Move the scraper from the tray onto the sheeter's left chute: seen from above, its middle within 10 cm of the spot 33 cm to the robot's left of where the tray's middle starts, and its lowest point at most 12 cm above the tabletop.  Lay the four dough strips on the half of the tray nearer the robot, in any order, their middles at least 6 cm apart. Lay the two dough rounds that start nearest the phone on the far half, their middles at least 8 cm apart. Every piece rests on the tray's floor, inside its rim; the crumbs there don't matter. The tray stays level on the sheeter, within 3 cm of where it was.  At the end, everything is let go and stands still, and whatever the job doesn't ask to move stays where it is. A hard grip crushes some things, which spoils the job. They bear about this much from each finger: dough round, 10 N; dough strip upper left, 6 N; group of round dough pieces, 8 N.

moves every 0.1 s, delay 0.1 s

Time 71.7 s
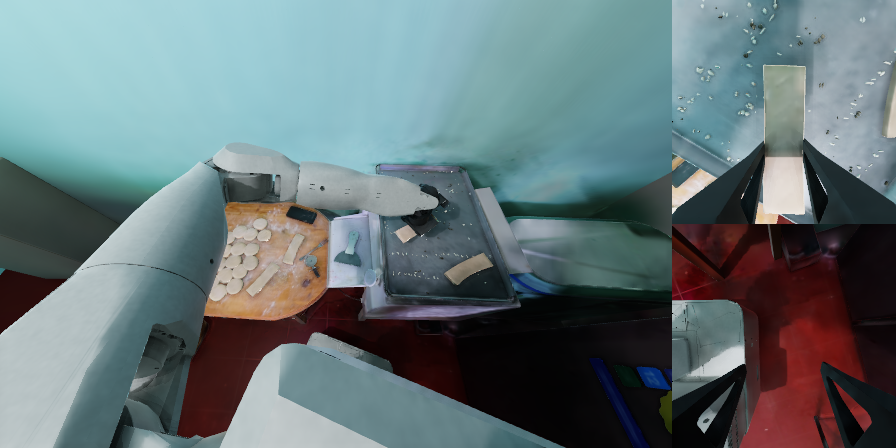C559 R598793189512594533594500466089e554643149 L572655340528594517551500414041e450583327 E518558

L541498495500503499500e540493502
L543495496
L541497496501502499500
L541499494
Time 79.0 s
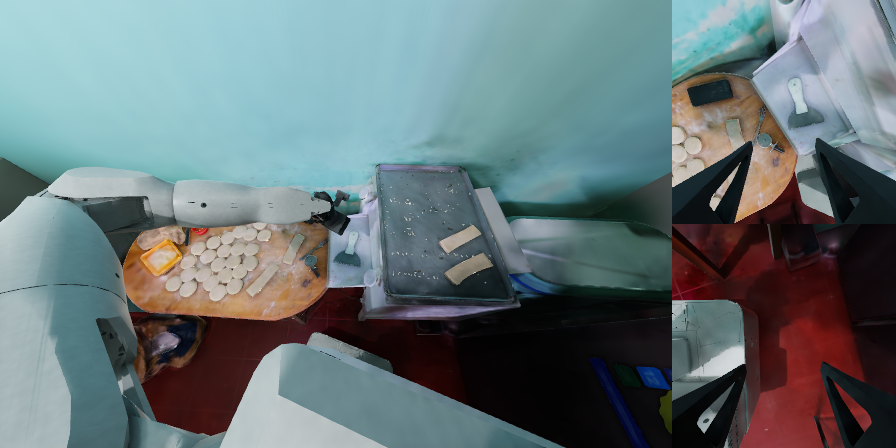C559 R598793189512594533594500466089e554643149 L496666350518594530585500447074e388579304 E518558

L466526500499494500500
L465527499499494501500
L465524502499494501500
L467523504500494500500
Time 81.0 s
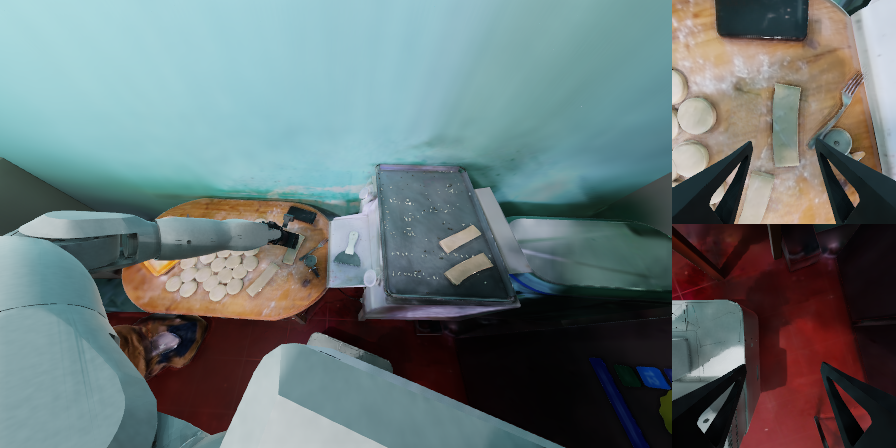C559 R598793189512594533594500466089e554643149 L444712356510594532596500470074e376588287 E518558

L500512500
L500507500
L500506499
L501507498
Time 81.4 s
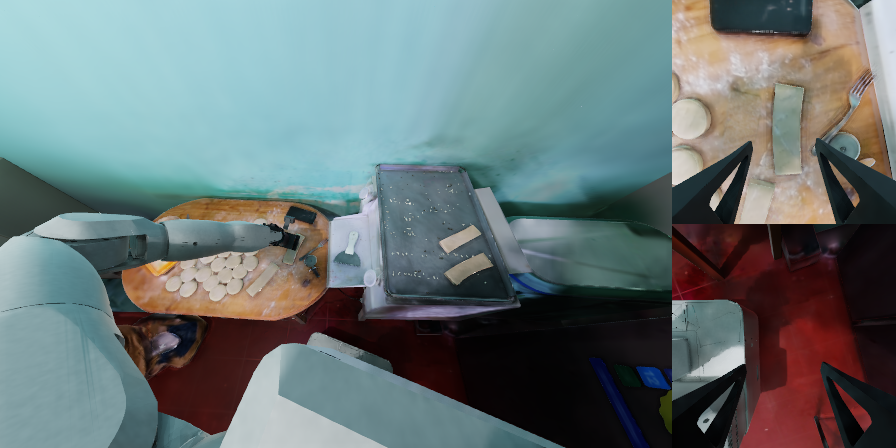C559 R598793189512594533594500466089e554643149 L444715357510594532596500470074e378590287 E518558

L501508499
L501509498
L501509499
L501506499
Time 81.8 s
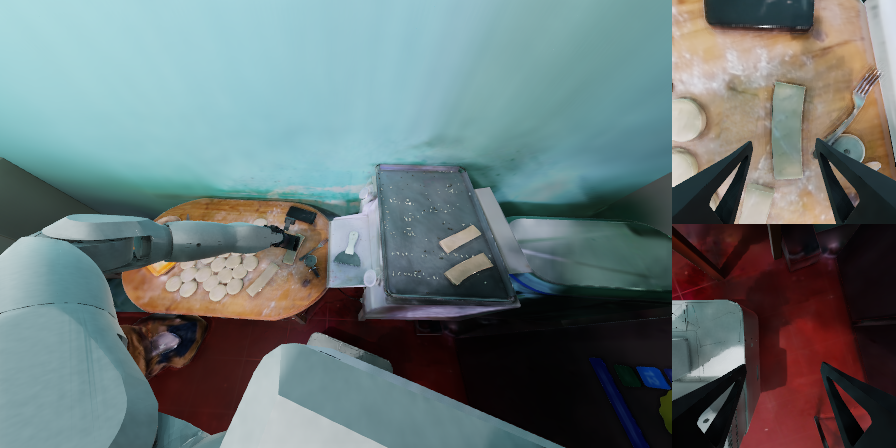C559 R598793189512594533594500466089e554643149 L444718357510594533596500470074e379592287 E518558

L501503499
hold
hold
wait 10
L502508498500500500491
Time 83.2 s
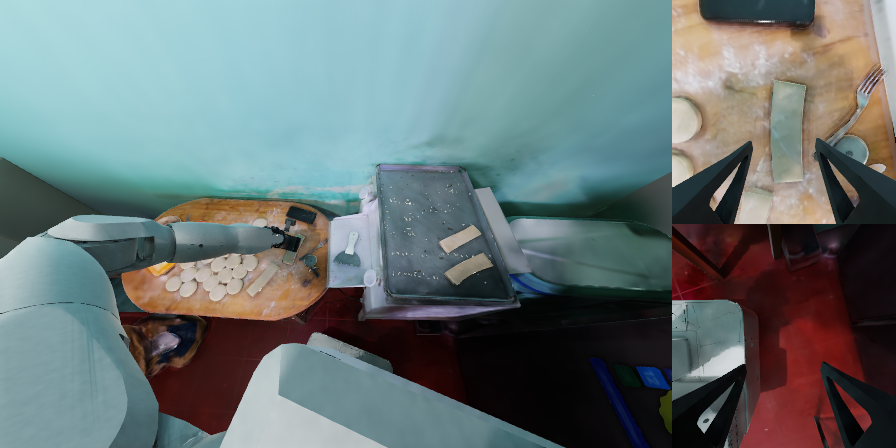C559 R598793189512594533594500466089e554643149 L444719357510594532595500470074e380593288 E518558

L503516498500501500491
L503514496500501500495
L504512497
L502510500
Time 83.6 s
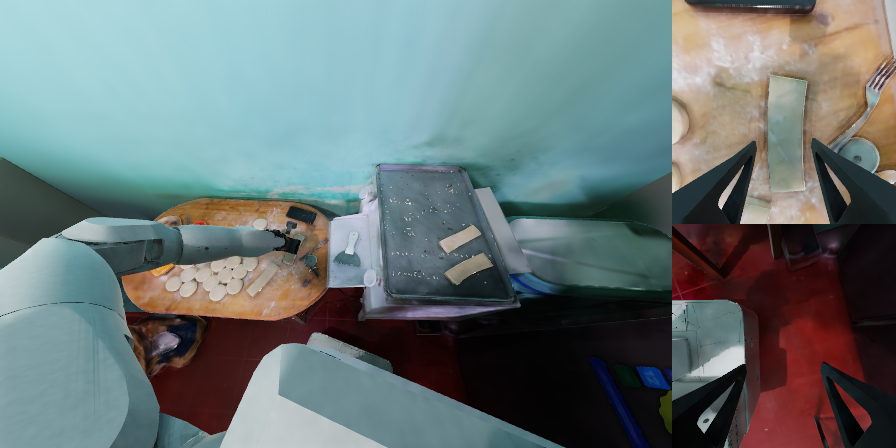C559 R598793189512594533594500466089e554643149 L445725355511594532595499469065e382596288 E518558

L500510501
L501506499
L501505499
L500505500
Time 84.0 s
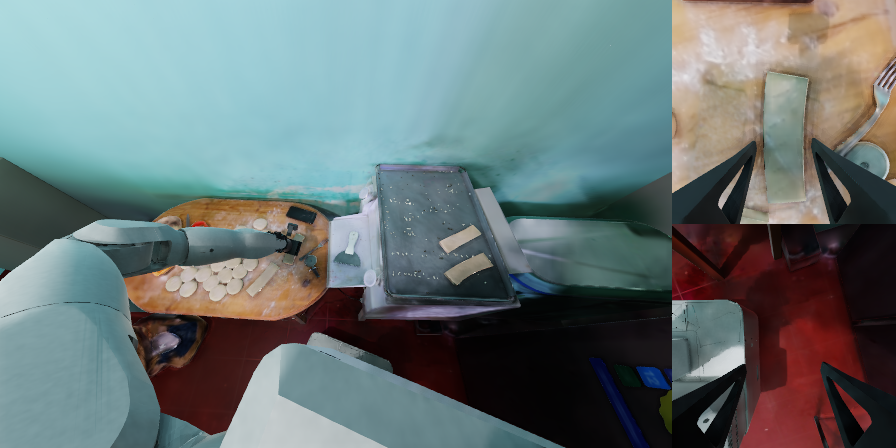C559 R598793189512594533594500466089e554643149 L445728356511594533595500470065e384598288 E518558

L500506501
L501506499
L501506500
L501504500e502506496
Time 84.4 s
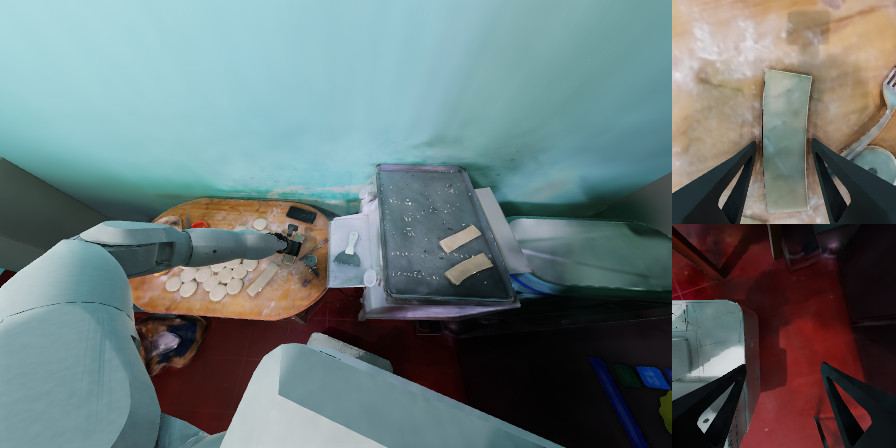C559 R598793189512594533594500466089e554643149 L445731356511594533595500470065e385599288 E518558

Le501504496
L499503497
L499502495
L500501497
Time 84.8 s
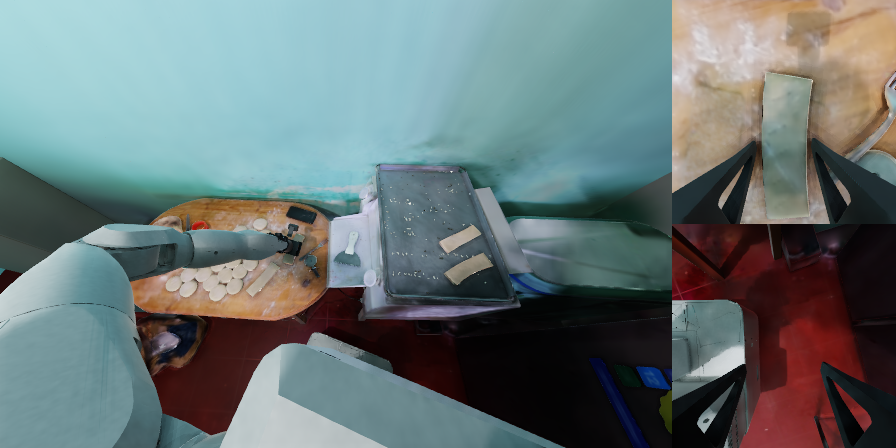C559 R598793189512594533594500466089e554643149 L445731357511594534595500469065e385601287 E518558

L500501497
L500501497
L500501497
L500501497
L500501497
L500501497
L500501497
L500501497
L500501497
L500501497499501501481
L500501497499501501481
L503500496499501499491
L502501496
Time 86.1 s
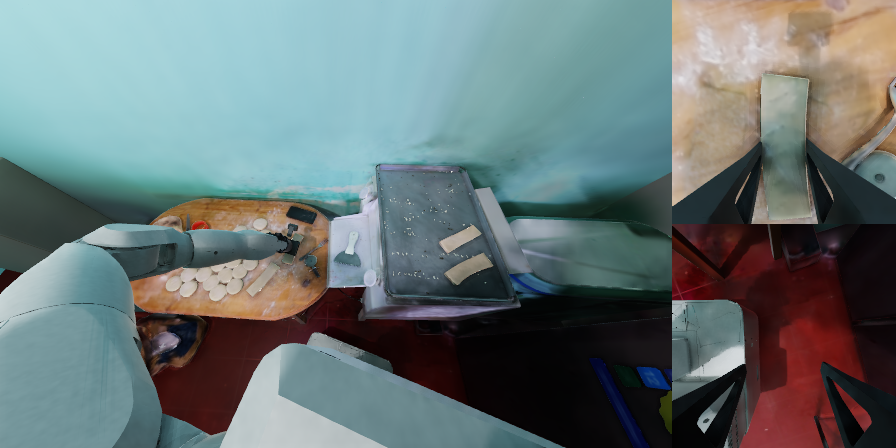C559 R598793189512594533594500466089e554643149 L444731357510593534595501469047e385601287 E518558

L501501497
L502500497
L502493497
L501486497
L500477499
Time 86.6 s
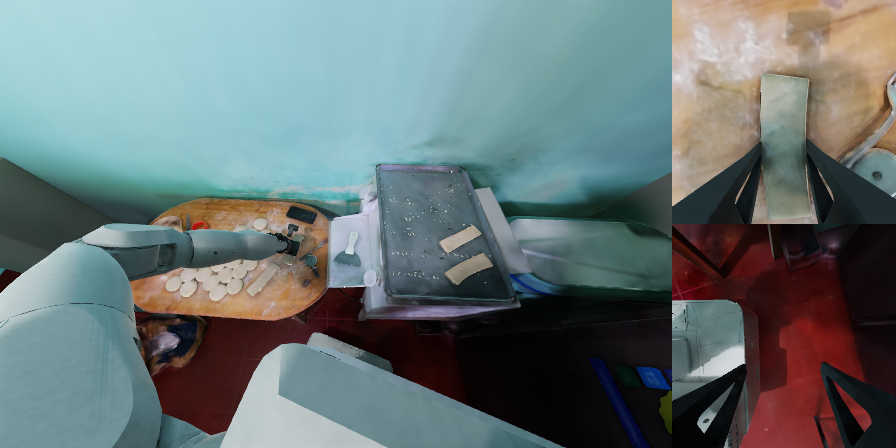C559 R598793189512594533594500466089e554643149 L447730354512594531595499468047e384599287 E518558

L494470507
L489469512502498502500
L490469514503498501500
L494479512503499501500
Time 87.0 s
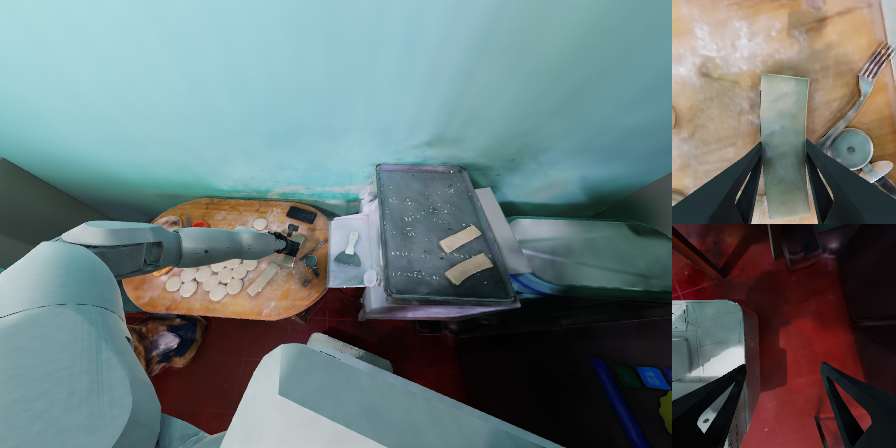C559 R598793189512594533594500466089e554643149 L446723353512595530595498468047e381596287 E518558

L494489508
L495493507
L495494508
L495494508
L495494507
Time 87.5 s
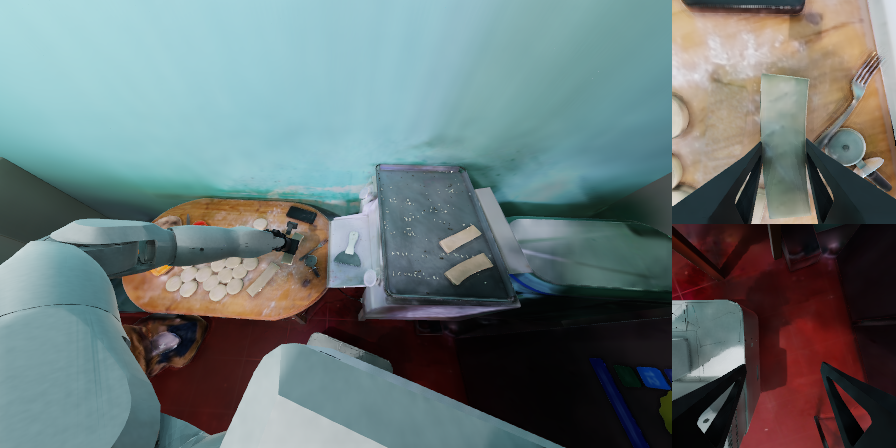C559 R598793189512594533594500466089e554643149 L446721353512594531595499468047e379594286 E518558

L496494507
L497495505
L498497503
L500498501
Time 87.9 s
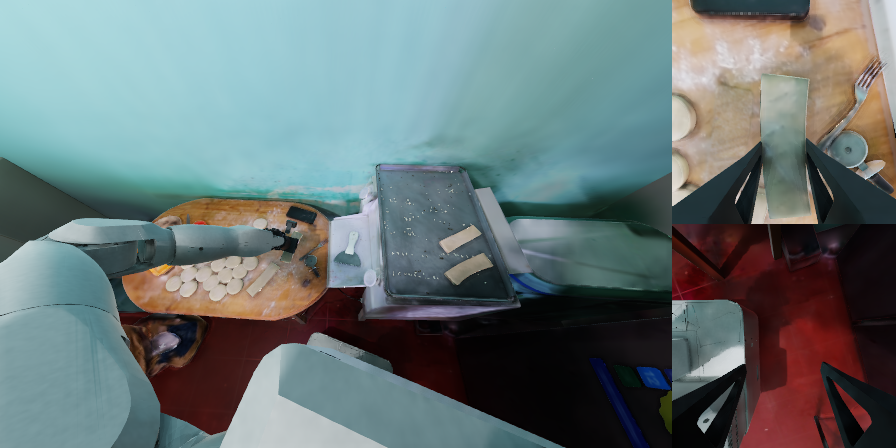C559 R598793189512594533594500466089e554643149 L445720355511594532595500469047e379594286 E518558

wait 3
L507490498
L514481496500502500500
L527468492500504499500
L532460491500505499500
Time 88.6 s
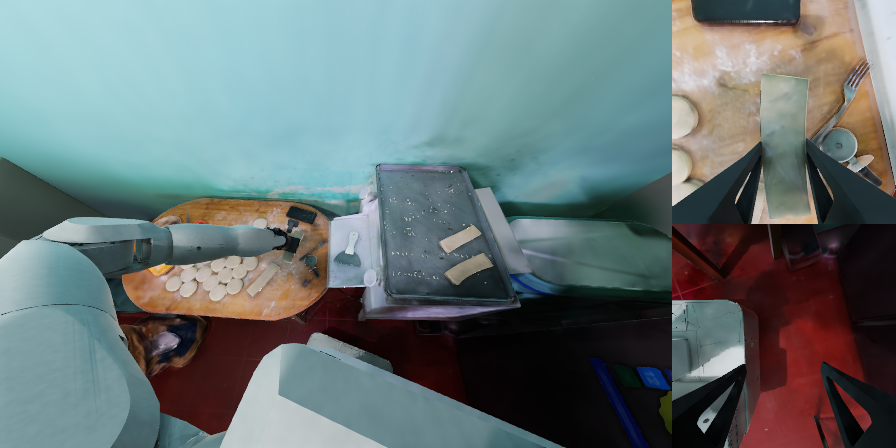C559 R598793189512594533594500466089e554643149 L448715353510594532594501467047e378592286 E518558

L536455490500506499500
L536454490500507500500
L536453489500508500500
L537453488500508499500e497494500
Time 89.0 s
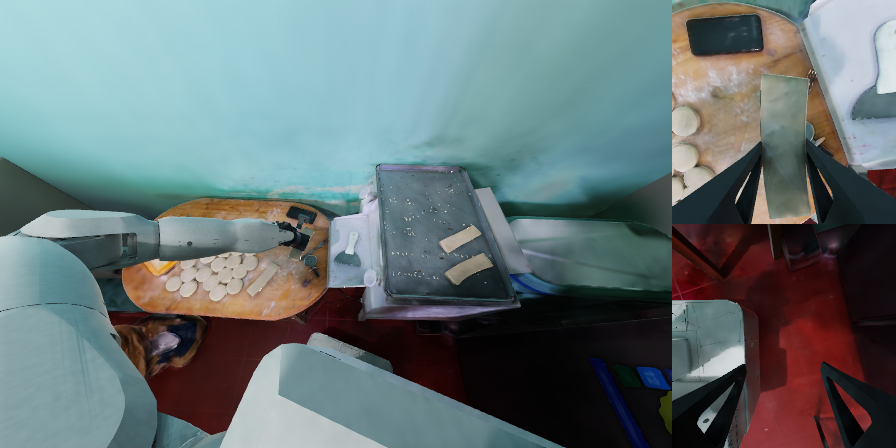C559 R598793189512594533594500466089e554643149 L462698349513594531591501459047e376588287 E518558

L537454488500509499500e499497500
L536457485499509499500
L535462480498510500500
L537457485499510500500
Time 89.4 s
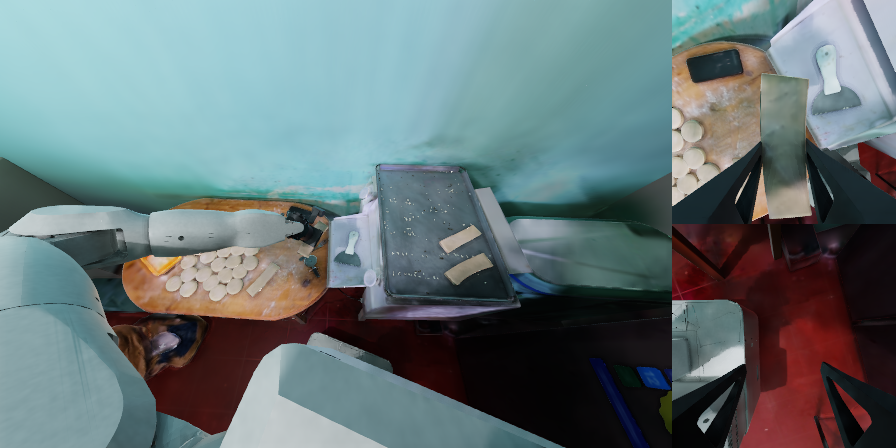C559 R598793189512594533594500466089e554643149 L477680344517594529585500448047e376586289 E518558

L539458491501509499500
L541463490500509498500
L537473486499509499500
L534478487500508499500
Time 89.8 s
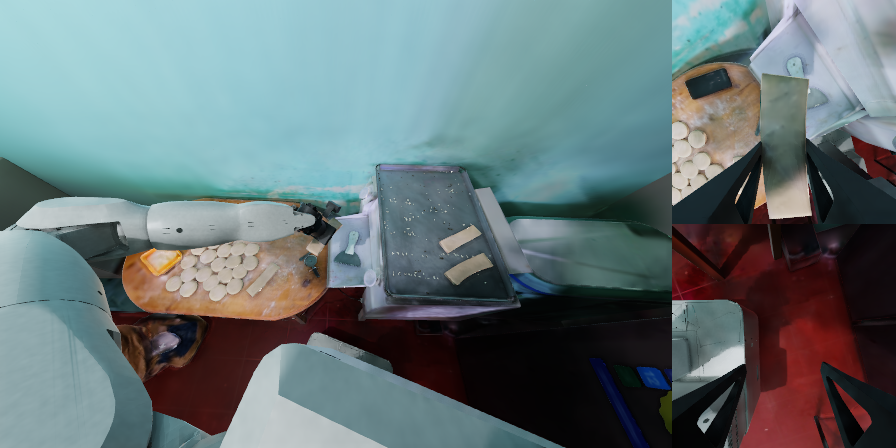C559 R598793189512594533594500466089e554643149 L490665339520594527578501438047e379585293 E518558

L534482488500507499500
L535483488499506499500
L537485487499507499500e522497523
L538486487500507499500e524494526
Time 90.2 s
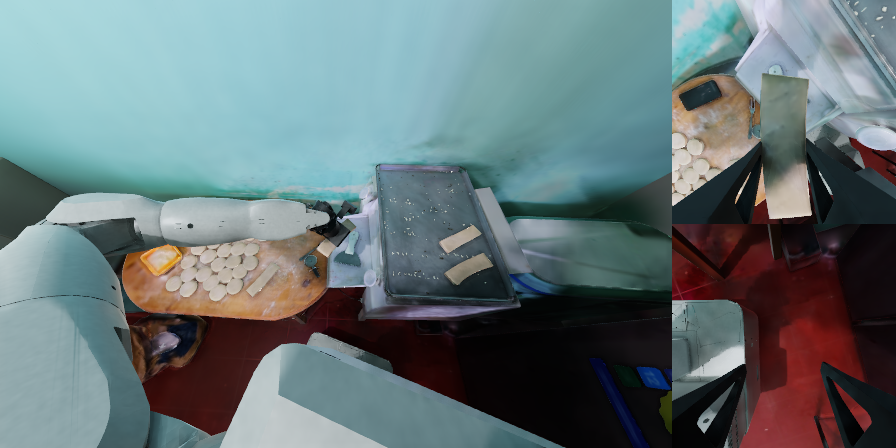C559 R598793189512594533594500466089e554643149 L502659334523594524573500431047e386587298 E518558

L539486489501507500500e527495527
L543484490501507499500
L543488488500507498500
L539495484499507499500
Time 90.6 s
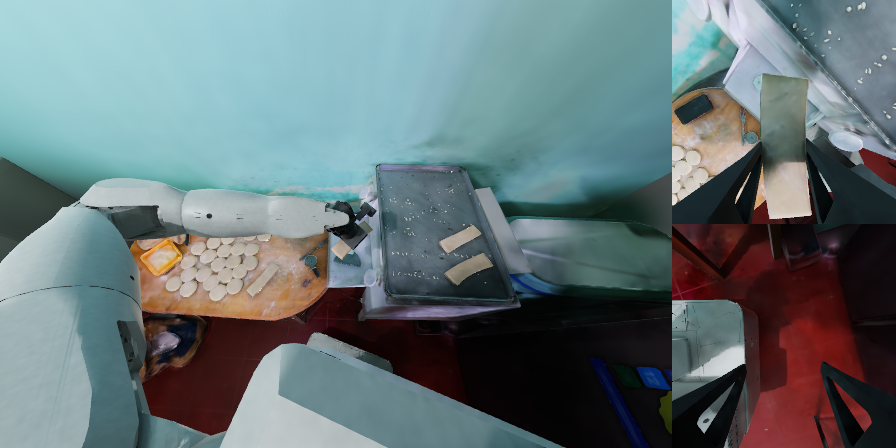C559 R598793189512594533594500466089e554643149 L515654330525594523566501425047e395587307 E518558

L537500483499507500500e531495523
L537501484499507500500e533490525
L540495489501506499500e536490525
L543490493502506498500
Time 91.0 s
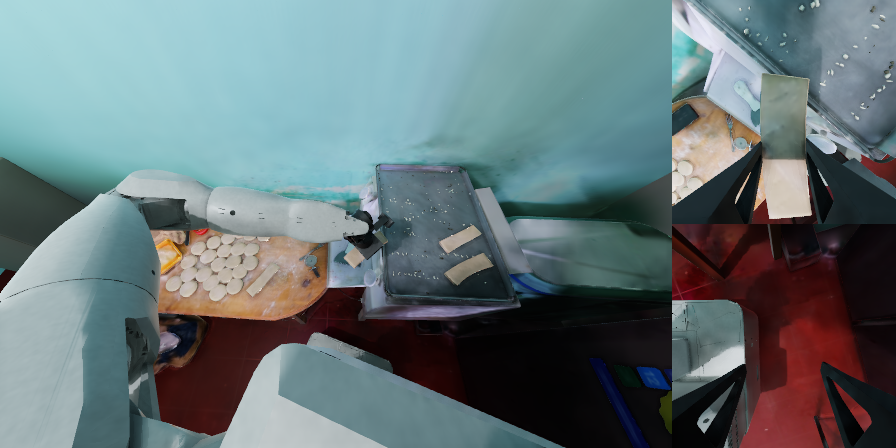C559 R598793189512594533594500466089e554643149 L529656323526595519559500419047e408588314 E518558

L540495488500506499500
L537500485499505500500
L536502484499505500500e537495517
L537501483500506500500e538491517
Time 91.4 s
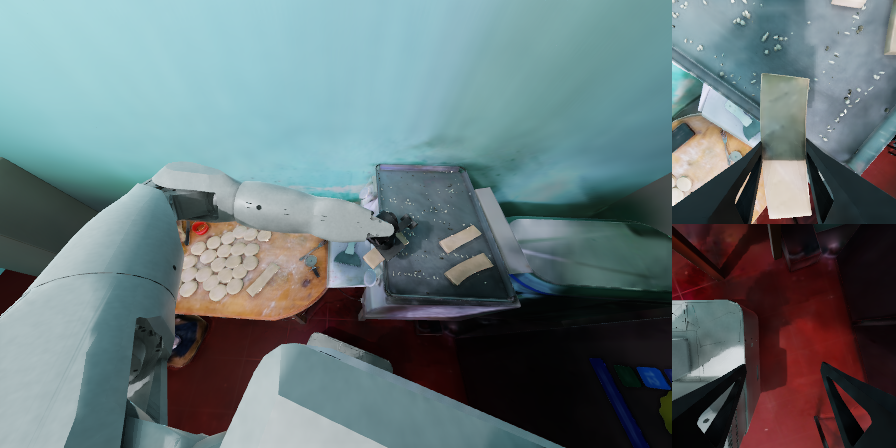C559 R598793189512594533594500466089e554643149 L542655319528594518554500416047e420588319 E518558

L539496487500505499500
L541493490501504498500
L537500486500504499500
L536502484499504500500e539497508
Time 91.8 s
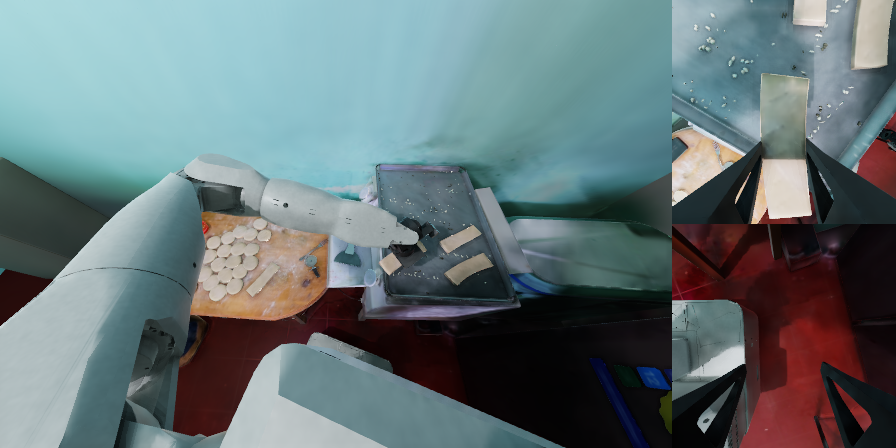C559 R598793189512594533594500466089e554643149 L557654313530594517548501412047e436587324 E518558

L534507484e538497507
L530508488
L522504493
L512511494
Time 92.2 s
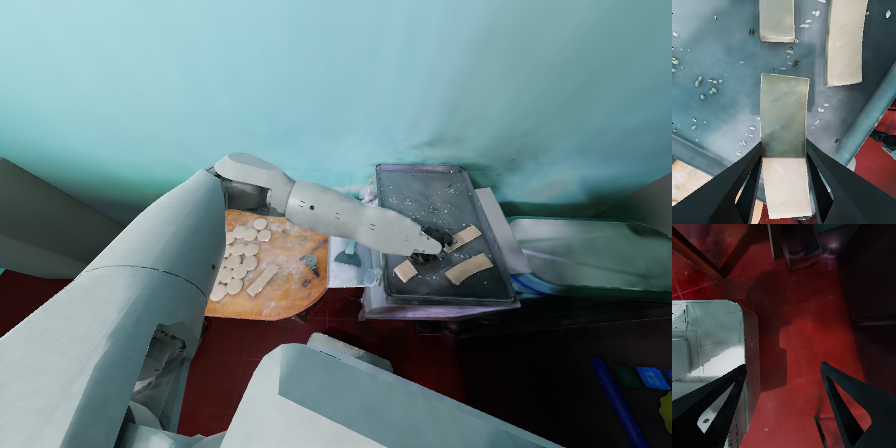C559 R598793189512594533594500466089e554643149 L567657309530594515546500411047e446588325 E518558

L507515496
L505516497
L504513495
L503510496
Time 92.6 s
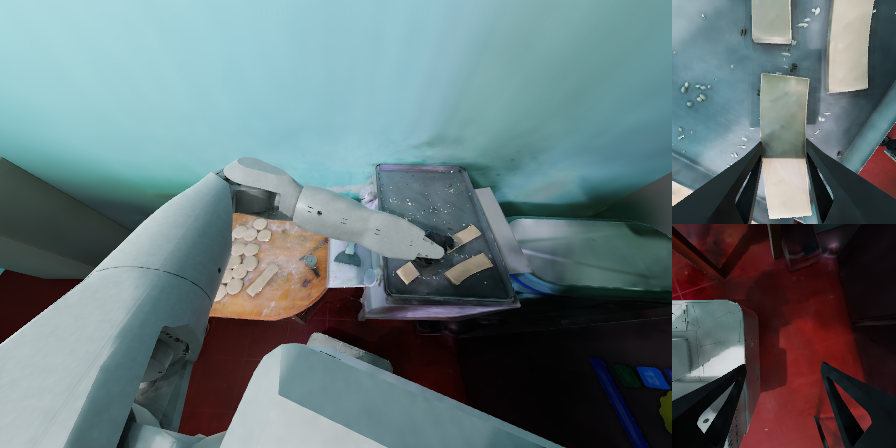C559 R598793189512594533594500466089e554643149 L569663308529594516546501411047e449590324 E518558

L502508497
L502506498
L502506498
L502507497
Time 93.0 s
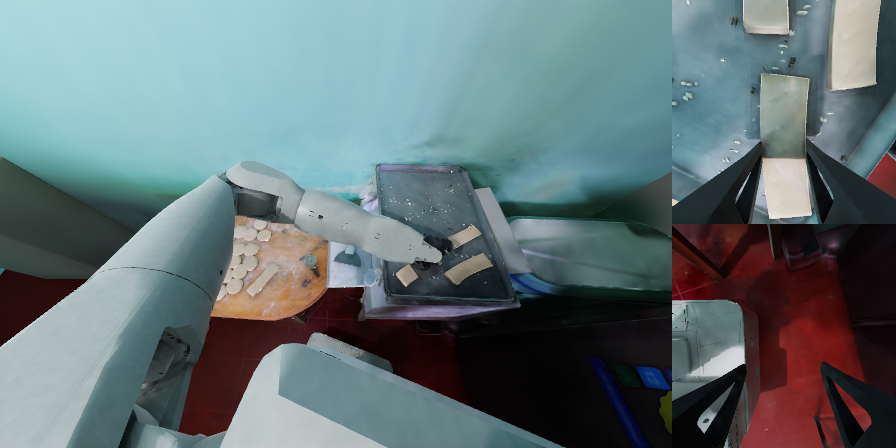C559 R598793189512594533594500466089e554643149 L569665308529594516546500411047e450592323 E518558

L502508497
L502505497
L502503496
L502501497
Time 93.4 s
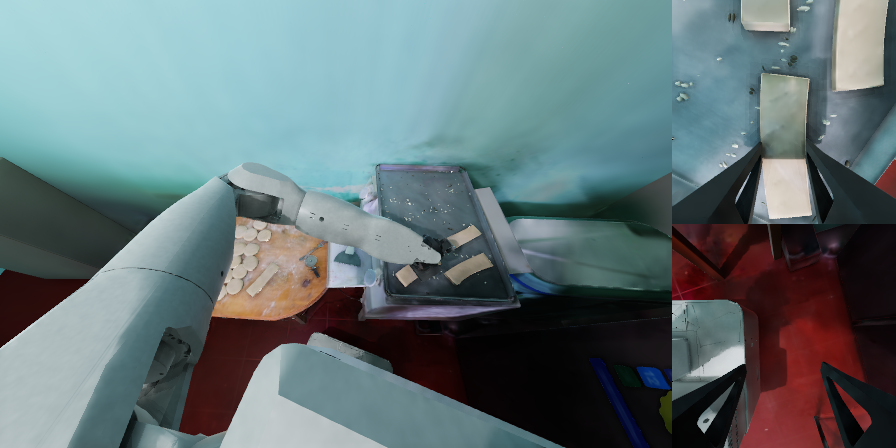C559 R598793189512594533594500466089e554643149 L569667308529594516546500411047e450592323 E518558

L502500498
L501499499
hold
hold
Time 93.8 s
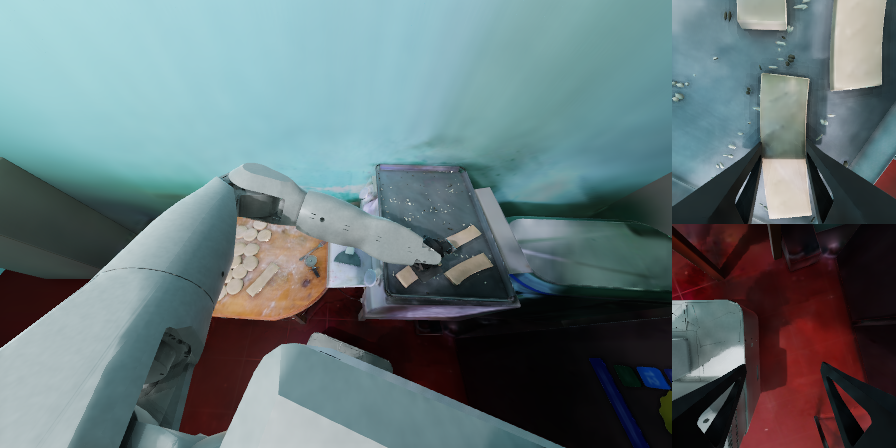C559 R598793189512594533594500466089e554643149 L570667308530594515546500411047e450593323 E518558

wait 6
L500499500500501500528
L500499500500501500528
L499487500500500500516
L499475500
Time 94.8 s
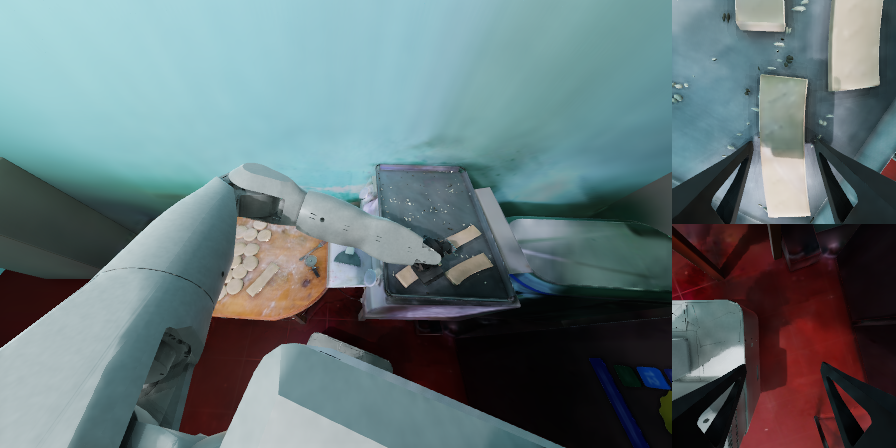C559 R598793189512594533594500466089e554643149 L570667307530594515546500411073e450592323 E518558

L493467502
L485464509
L472477514501499501500
L465488517
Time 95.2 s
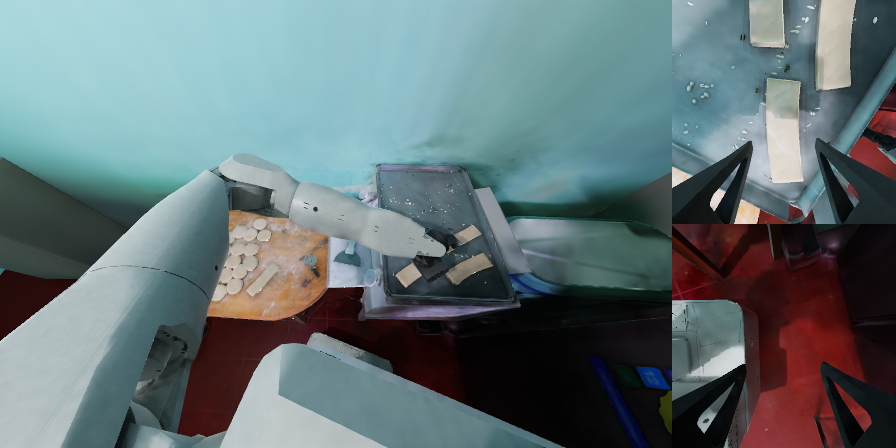C559 R598793189512594533594500466089e554643149 L567656308531594515546499411074e446588325 E518558

L462495517501498501500
L460499515500497501500
L461500514
L462500514500498500500
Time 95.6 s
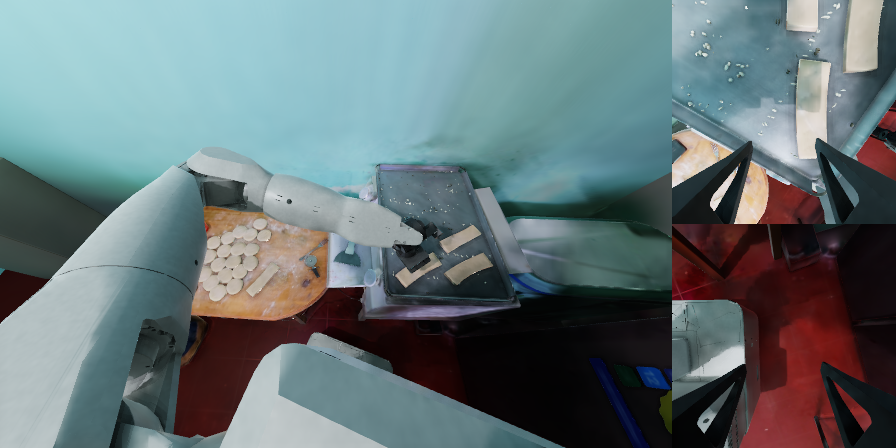C559 R598793189512594533594500466089e554643149 L552653315530594516549500413074e431583324 E518558

L461500514500497500500
L461500514500497501500
L461500514500497501500
L462500514500497501500
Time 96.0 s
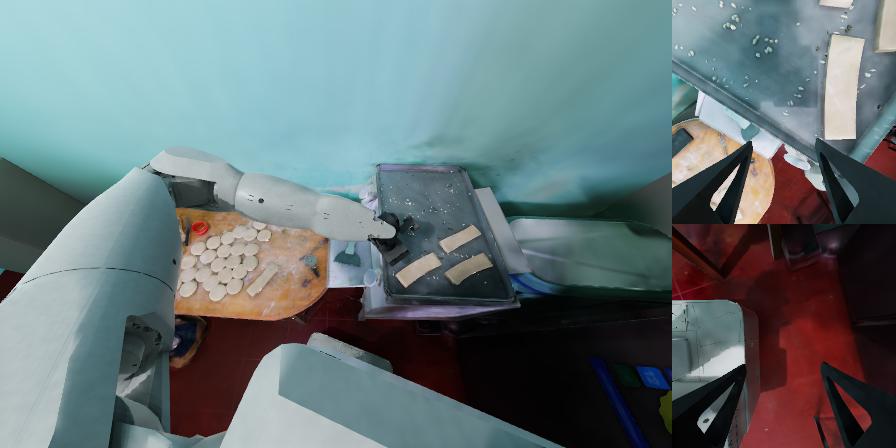C559 R598793189512594533594500466089e554643149 L540654319530594517552500414074e419581322 E518558

L461500513500497501500e463499482
L461501512500497501500e463501480
L459506507499496501500
L458509504499497501500
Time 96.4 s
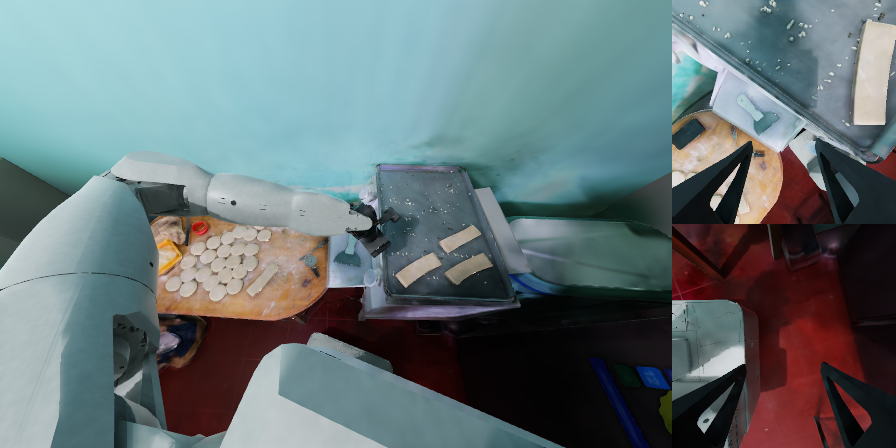C559 R598793189512594533594500466089e554643149 L525654326529594519556500417074e404579315 E518558

L460507506500497501500
L460507506500496501500
L461509503499496501500e468501474
L461510502499496500500e469502472
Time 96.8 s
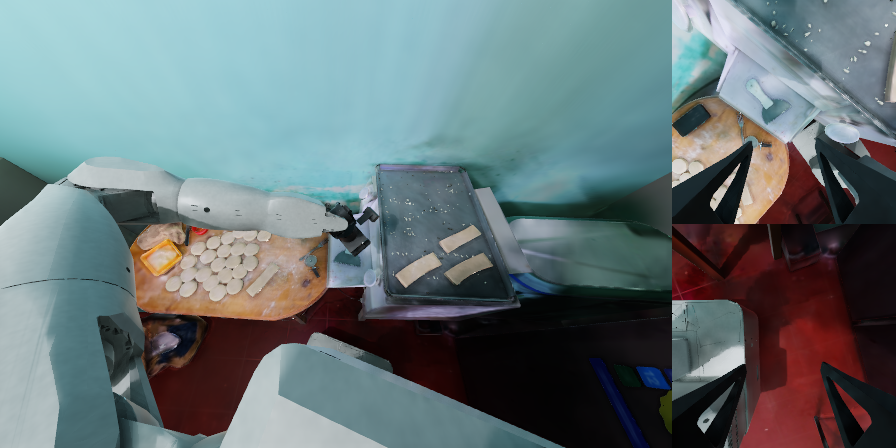C559 R598793189512594533594500466089e554643149 L511656329528594521559501419074e392578308 E518558

L459515498499496501500
L457517495498496502500
L462514497499496501500
L464514497500496500500e475497474
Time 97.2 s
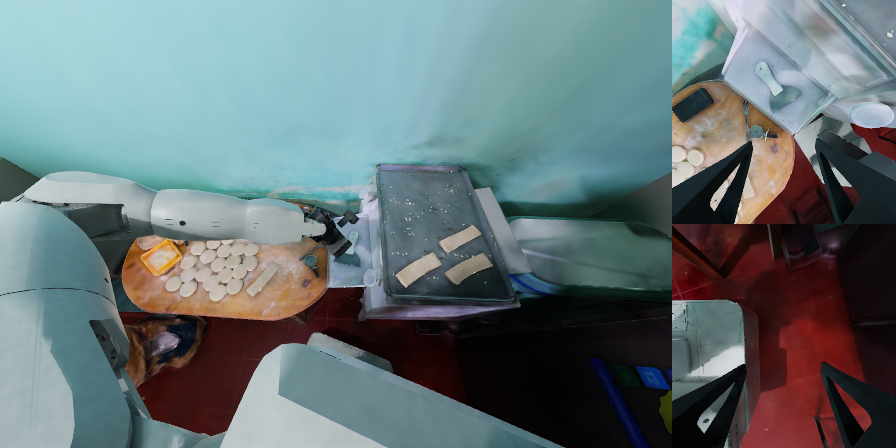C559 R598793189512594533594500466089e554643149 L497662328526594521563500422074e381577299 E518558

L464515496500496500500e476499473
L462520490499496500500
L460522488498496501500
L463518491499496501500
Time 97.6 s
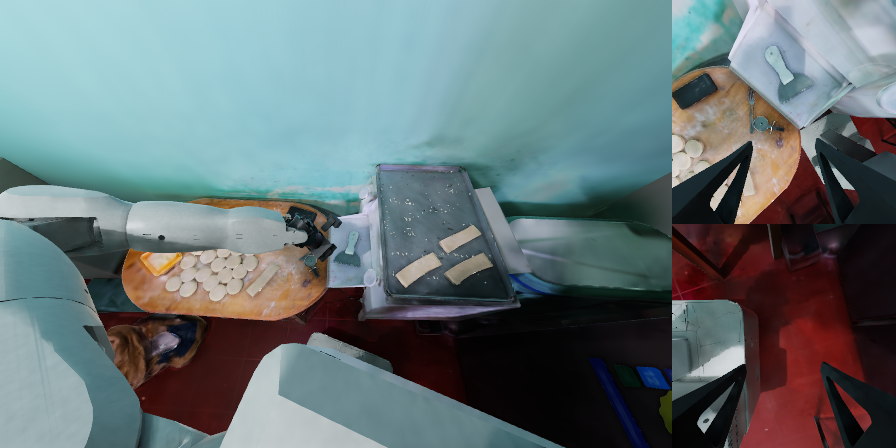C559 R598793189512594533594500466089e554643149 L484669326526594522567499425074e373576290 E518558

L465516494500496501500
L465516494500496501500
L464517494500496501500e484494477
L463518493499496501500e485495477
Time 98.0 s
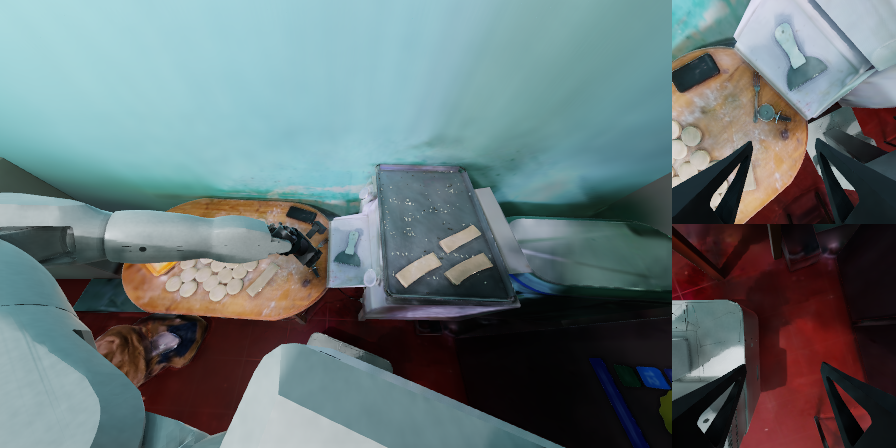C559 R598793189512594533594500466089e554643149 L472675325524594524570500429074e367573283 E518558

L461520491499496501500e485493477
L457524488499496501500
L457523488498496502500
L462518492499496501500
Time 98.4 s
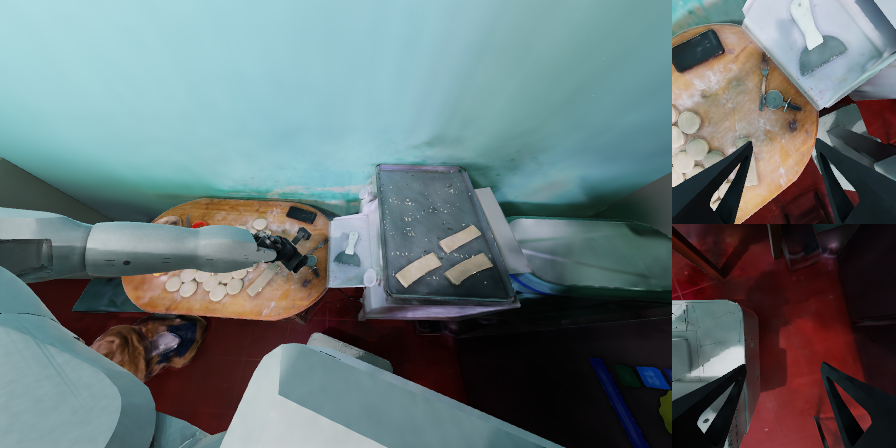C559 R598793189512594533594500466089e554643149 L459684321523594524573499432074e362571277 E518558

L466515496500496500500
L464516495500497501500
L463517492500497502500
L463517491499497501500
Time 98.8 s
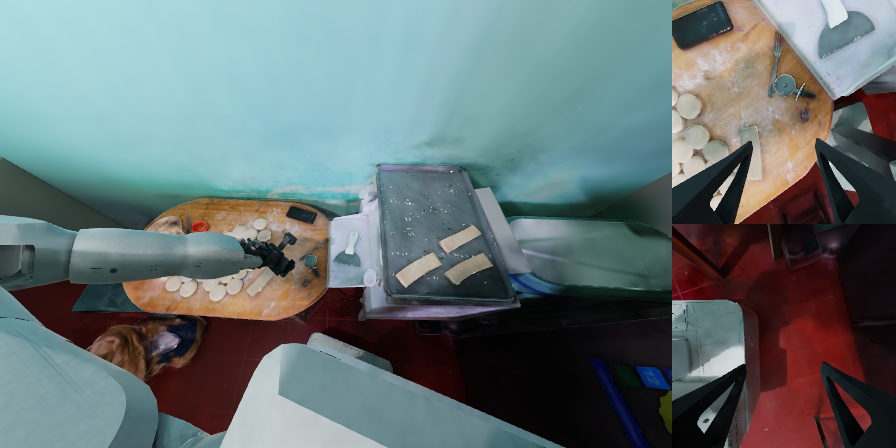C559 R598793189512594533594500466089e554643149 L447689321522594526576500435074e359568272 E518558

L465516493499497501500
L463517495500497501500
L464517493500497501500
L464517492
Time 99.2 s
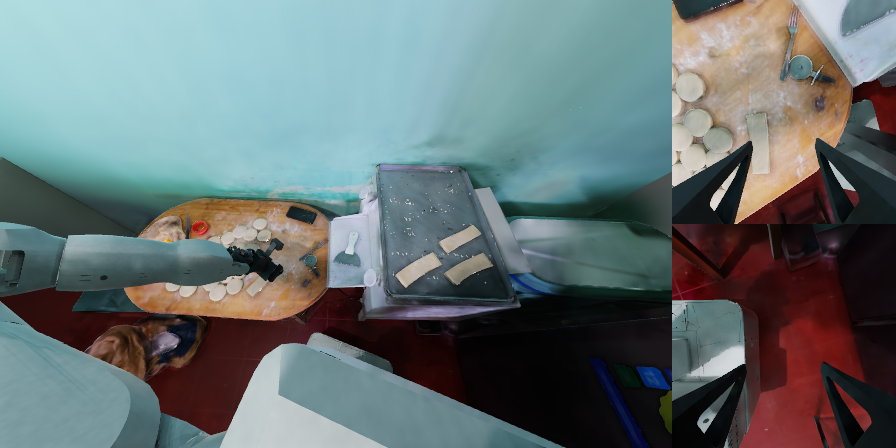C559 R598793189512594533594500466089e554643149 L436695319522594527578499438074e358566270 E518558

L466518493500498501500
L466519494
L471523494499498501500
L477524494
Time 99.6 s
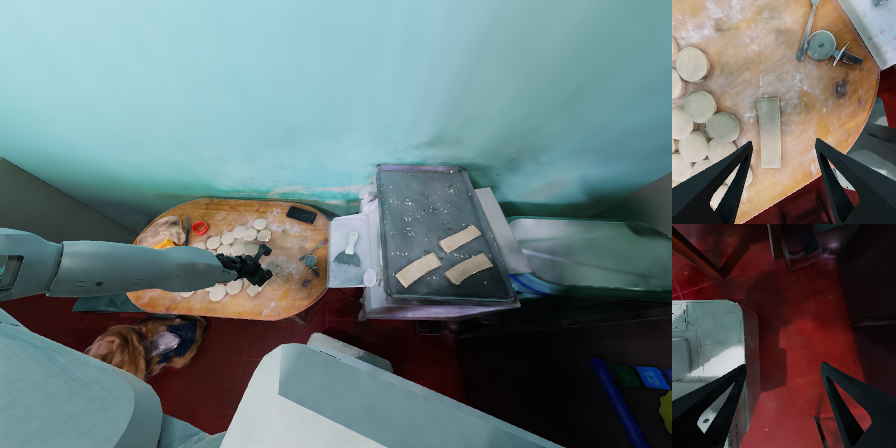C559 R598793189512594533594500466089e554643149 L421704317520594528580500440074e357565268 E518558

L487517497
L496515496e502511497
L498515497e502512497
L495519494e503514498
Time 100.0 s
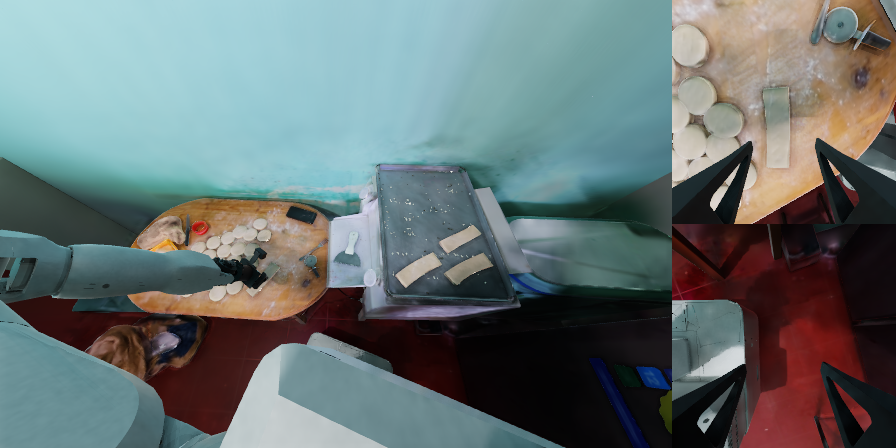C559 R598793189512594533594500466089e554643149 L419709319520594529581501441074e358568268 E518558

L493522489e503513498
L495515487
L499508493
L501504501
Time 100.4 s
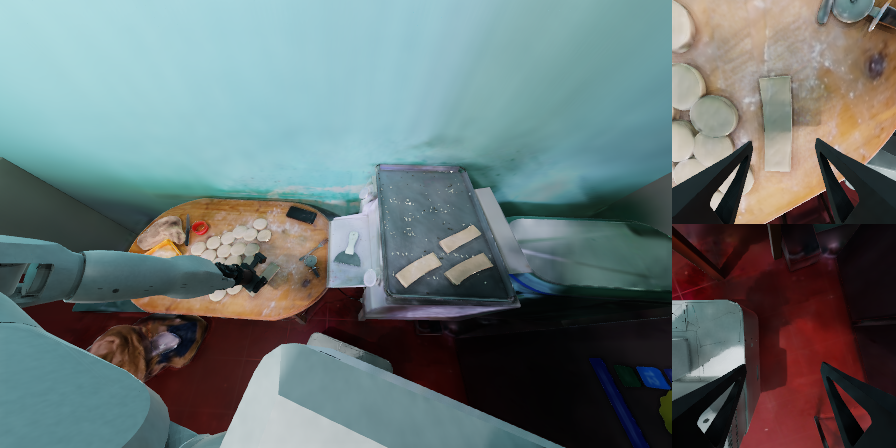C559 R598793189512594533594500466089e554643149 L416716314519595526581500441074e359572267 E518558

L501505502
L502506500
L502507500
L501505500
